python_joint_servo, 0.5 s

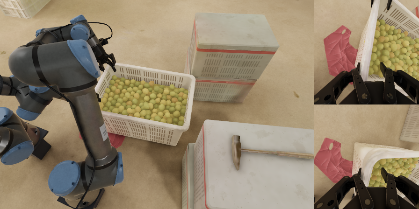R joints -54 -121 -80 -90 72 21, 542 84 280, 0 -47 -89, 51 -76 40, 57. L joints -117 -72 -151 -16 92 -53, 333 2 286, 50 -10 -86, 52 -76 39, 57. Camera 42 -585 1073, 48 32 -82, 56 -83 0
right.servo_j([-0.944, -2.111, -1.400, -1.578, 1.264, 0.366])
right.gripper.move(0.057)
left.servo_j([-2.051, -1.261, -2.639, -0.281, 1.598, -0.924])
left.gripper.move(0.057)

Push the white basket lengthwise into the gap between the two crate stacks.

right.servo_j([-0.954, -2.100, -1.402, -1.585, 1.255, 0.361])
right.gripper.move(0.056)
left.servo_j([-2.061, -1.260, -2.628, -0.282, 1.596, -0.933])
left.gripper.move(0.056)
